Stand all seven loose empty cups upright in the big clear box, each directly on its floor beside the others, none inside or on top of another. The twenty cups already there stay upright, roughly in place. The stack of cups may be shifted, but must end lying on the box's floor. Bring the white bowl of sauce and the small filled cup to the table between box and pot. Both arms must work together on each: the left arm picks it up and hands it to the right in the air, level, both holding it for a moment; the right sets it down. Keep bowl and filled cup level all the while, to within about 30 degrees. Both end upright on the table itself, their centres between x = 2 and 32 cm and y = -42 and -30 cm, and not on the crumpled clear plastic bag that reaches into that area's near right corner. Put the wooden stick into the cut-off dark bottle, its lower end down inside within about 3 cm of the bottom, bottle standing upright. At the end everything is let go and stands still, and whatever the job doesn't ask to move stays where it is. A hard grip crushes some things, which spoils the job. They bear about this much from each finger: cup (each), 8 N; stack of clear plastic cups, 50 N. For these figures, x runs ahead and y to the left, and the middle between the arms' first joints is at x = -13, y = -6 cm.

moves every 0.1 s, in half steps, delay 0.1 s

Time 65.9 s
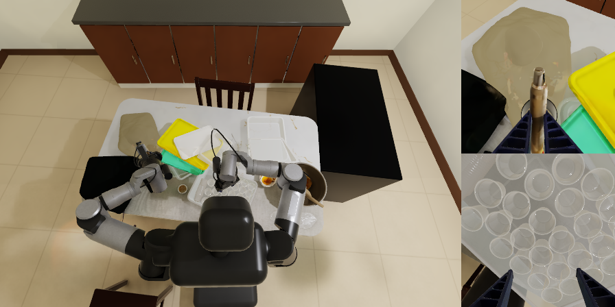C566 R499779330492600496587509548064e564705322 L391761378457555572586501551013e376703285

L463500561511500506490
L454502577514500509490
L470538542509498505490
L494574504
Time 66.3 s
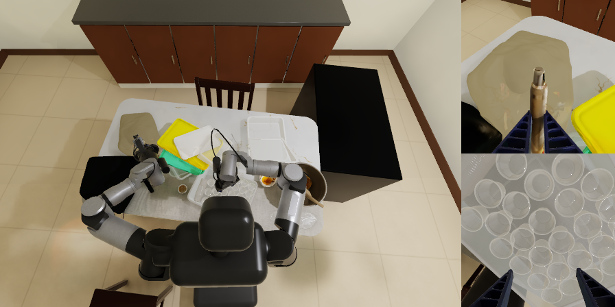C566 R499779330492600496587509548064e564705322 L384762390454546576586500551013e377708287

L504588489
L504578489e510554495
L504562489e508548494
L504550489
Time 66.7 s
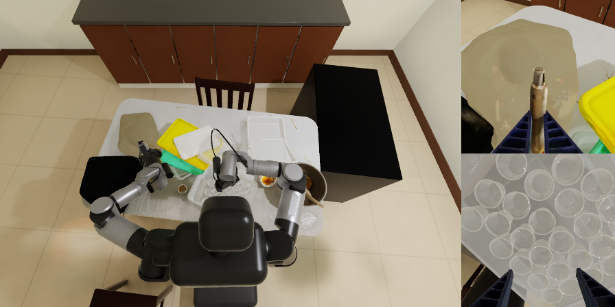C566 R499779330492600496587509548064e564705322 L385778388455547576586501551013e379717287

L503540492
L503542491
L503526492500500500514
L501510496500500500512
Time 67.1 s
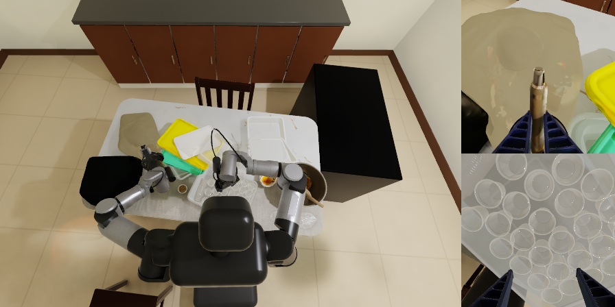C566 R499779330492600496587509548064e564705322 L385785387454547576586500551015e380722287

L502502501500500500508
hold
hold
hold
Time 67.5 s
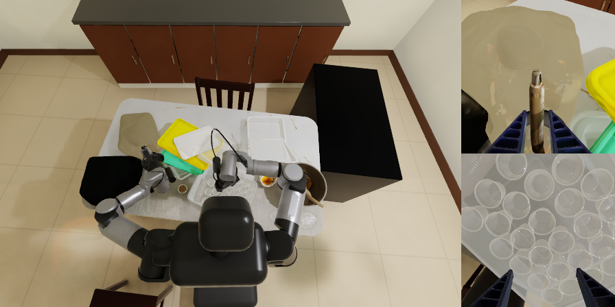C566 R499779330492600496587509548064e564705322 L385785387454547576586500551024e380721286

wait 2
L511492481
L520482462
L539480431502510501506
L552480408504518501506
L560504390504526501512
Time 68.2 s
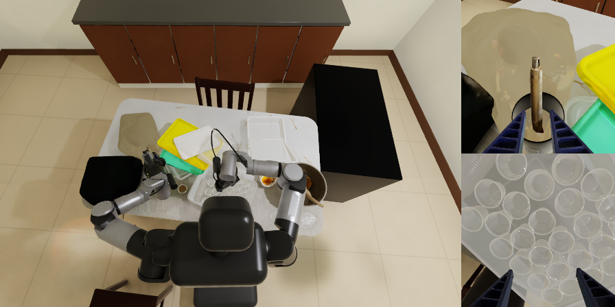C566 R499779330492600496587509548064e564705322 L392781374459545579589500546029e376719280

L562516386508534503509e471492422
L559530383504534501514e477498422
L559534387504532501510
L550532412504536501510
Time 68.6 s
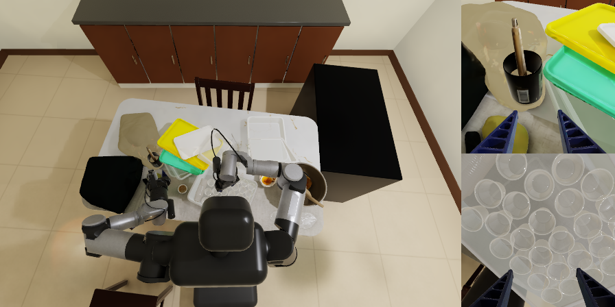C566 R499779330492600496587509548064e564705322 L406783352479537591598500522046e371716267

L539536431503536499506
L531532449504542501507
L531536454502550501505
L525536460504552501507
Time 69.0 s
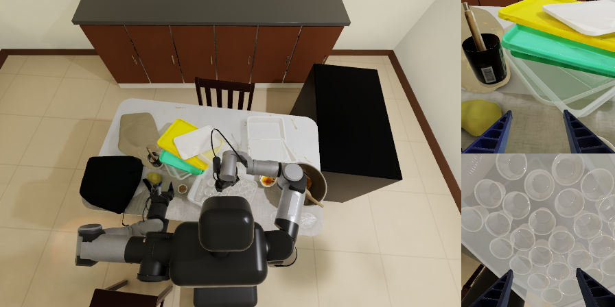C566 R499779330492600496587509548064e564705322 L416789341512533594599498488056e370713260

L524540462506552502505
L525542464506552502506
L527542465506552502505
L526536473506548502506
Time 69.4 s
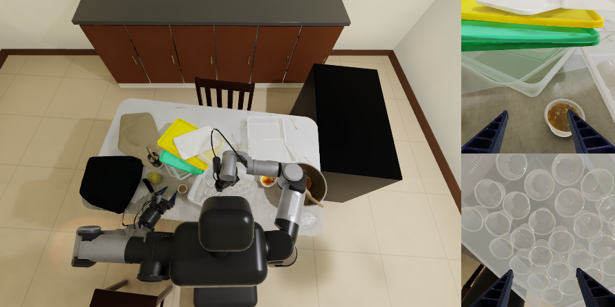C566 R499779330492600496587509548064e564705322 L424796333549527583586499449064e370713260

L523534476506542502500
L510518489504522501500
L498506499
hold
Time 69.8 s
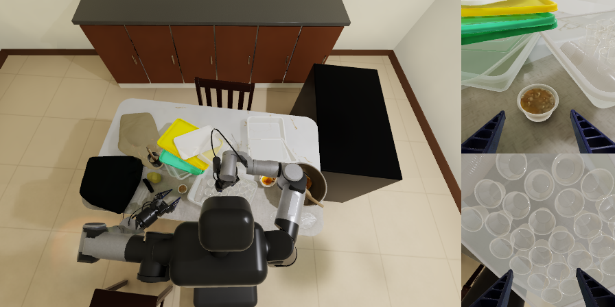C566 R499779330492600496587509548064e564705322 L427801329563526573576501434067e371717263

hold
L510512514500504500500
L522524529500510500500
L527528533500508500500
L523526531
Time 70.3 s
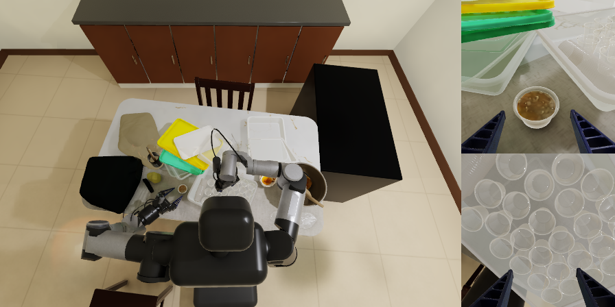C566 R499779330492600496587509548064e564705322 L430804334566526570573500431067e372721265

L525524526500502500492
L523520525500502500492
L512512515500500500486
L502504505500500500490
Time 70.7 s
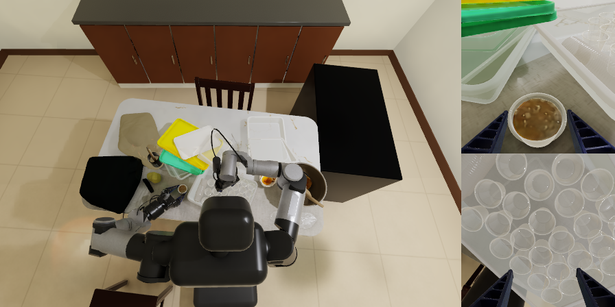C566 R499779330492600496587509548064e564705322 L435808338567526569572500430056e375726268

L497502501500500500495
hold
hold
hold
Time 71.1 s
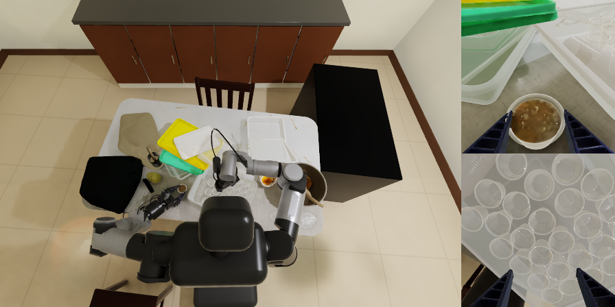C566 R499779330492600496587509548064e564705322 L435808339567526569572500430052e374725268

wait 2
L500482500
L500466500
L501444503
L503434503
L504426501
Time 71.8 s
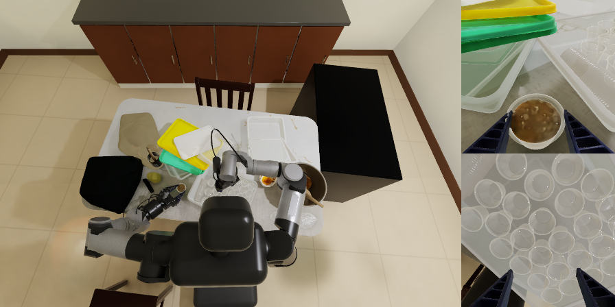C566 R499779330492600496587509548064e564705322 L434799338567527569572500431052e372718267

L504424501
L504434501
L504448501
L504472501
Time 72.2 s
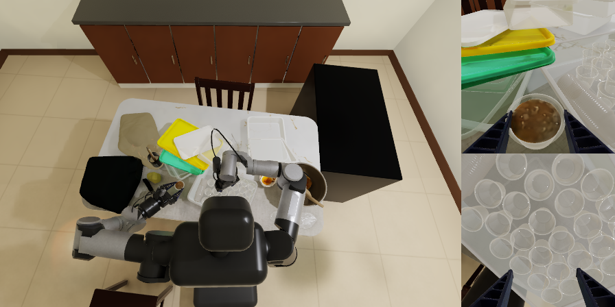C566 R499779330492600496587509548064e564705322 L434787338567527569572500431052e370708266

L503488503
L502496501
L499496502
L499496502
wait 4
L526498499500504500500
L552498497500508500500
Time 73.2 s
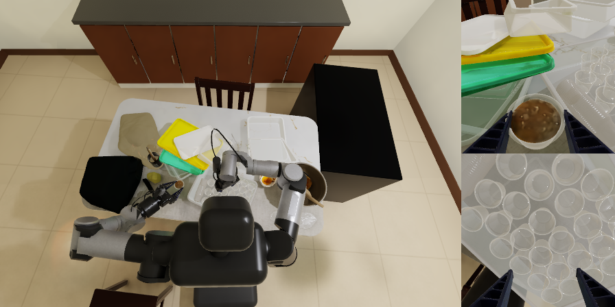C566 R499779330492600496587509548064e564705322 L436786338568527569571500430052e370707266

L586498497501512498500
L606500495501514498500
L615498494501516496500
L615498494501516498500
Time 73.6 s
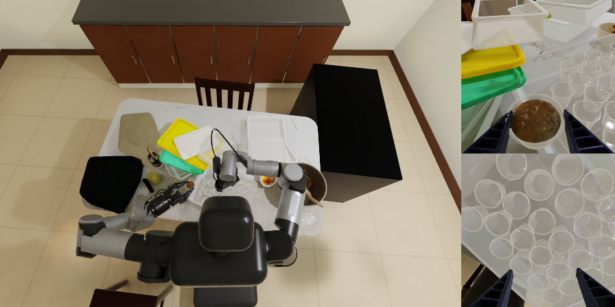C566 R499779330492600496587509548064e564705322 L456786337574526562564501423052e371713269

L612498495501516498500
L613494493501516496500
L612498495501516498500
L613496493499516497500
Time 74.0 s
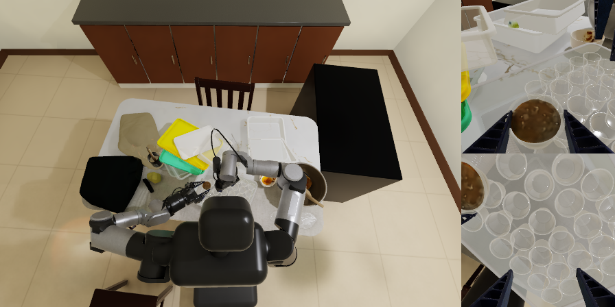C566 R499779330492600496587509548064e564705322 L479786336581525553555501416052e376725274

L591496496501512498500
L569496497501510498500
L533502497
L509500499
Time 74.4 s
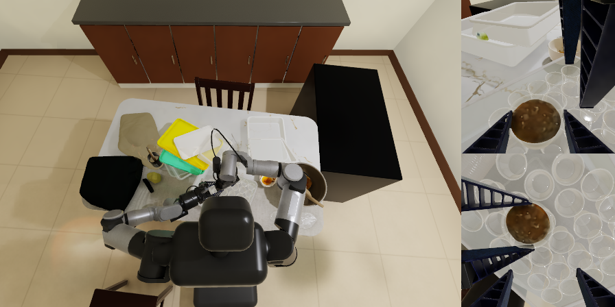C566 R499779330492600496587509548064e564705322 L494785336585524547548501412052e381734277

hold
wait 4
R485502512
R472502524
R465506532
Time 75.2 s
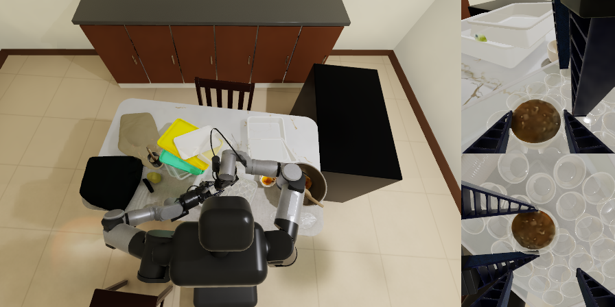C566 R496779332492600495587509548064e561706323 L494785336585524547548501412052e382734277

R465512534
R477524522
R490532509
R496536499
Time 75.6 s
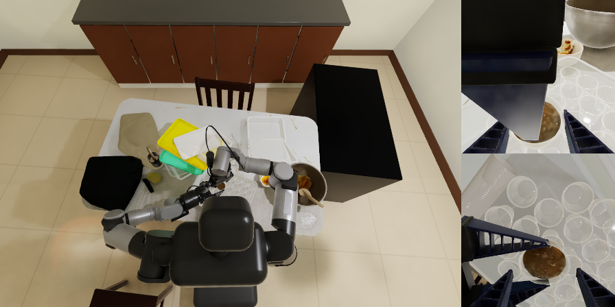C566 R491783337492600496587509548064e555708324 L494785336585524547548501412052e382734277

R497534497
R499520497
R501508498
hold
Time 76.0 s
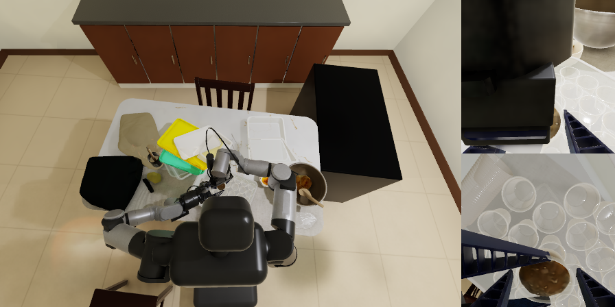C566 R491788337492600496587509548064e555710323 L494785336585524547548501412052e382734277

hold
R497500501500500500494
R496500501500500500494
R497500501500500500488
R497500501500500500491
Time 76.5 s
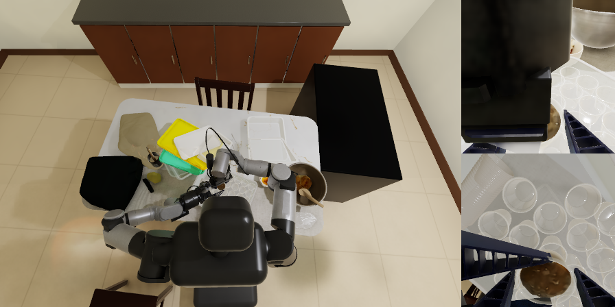C566 R491788336492600496587509548055e554710323 L494785336585524547548501412052e382734277

hold
hold
hold
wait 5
L502500501500500500518
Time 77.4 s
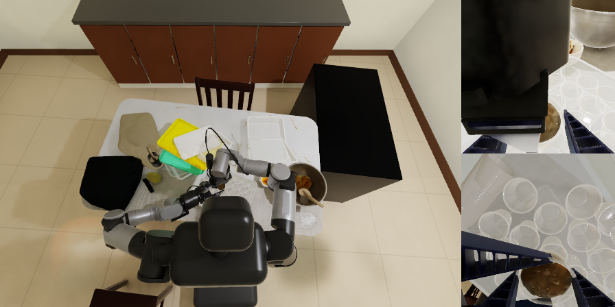C566 R490788337492600496587509548052e554710323 L494785336585524547548501412052e382735277

L502500501500500500518
L500500500500500500510
L499498502
hold
